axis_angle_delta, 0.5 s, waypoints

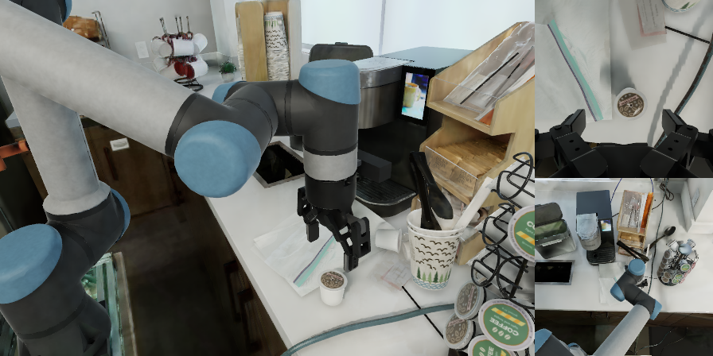R 460 -189 101, 1 -1 -100, 12 -99 1, 85. Camera 208 -551 488, 34 81 -48, 90 -42 -8

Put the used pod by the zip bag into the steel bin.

position: -0.2 -1.0 -2.2; rotation: 0.07 0.15 0.99 3.1
